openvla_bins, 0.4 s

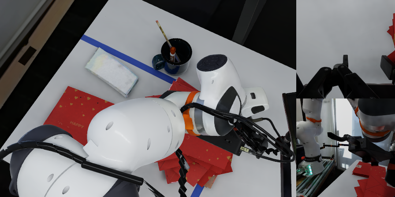R 279 143 1106, 40 66 64, -66 -28 70, 58. Camera 1251, 0 -40 -91

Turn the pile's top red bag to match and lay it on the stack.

136 128 138 124 129 113 167
